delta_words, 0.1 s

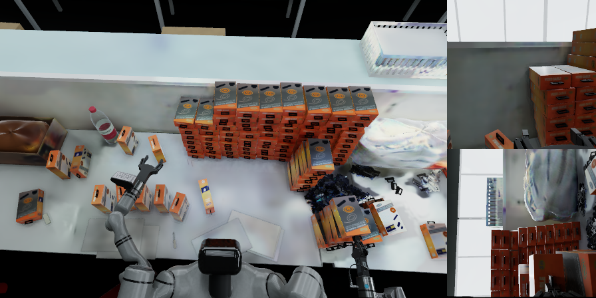R 524 1059 194, 8 5 100, -1 100 -5, 2. L -325 1064 543, 27 26 93, 96 0 -28, 66. Camera 1352, 0 87 49, 100 0 0

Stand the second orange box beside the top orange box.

R left 23 up 3 away 11 tipnear 2 ccw 3 tipright 4 close 2
